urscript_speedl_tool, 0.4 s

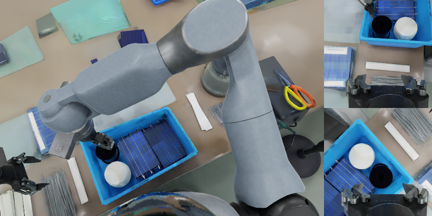R -211 761 196, 0 100 0, -96 0 28, 89. L -373 758 105, 26 95 16, 50 1 -87, 80. Camera 944, 0 92 40, 100 0 0

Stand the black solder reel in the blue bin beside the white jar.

halt
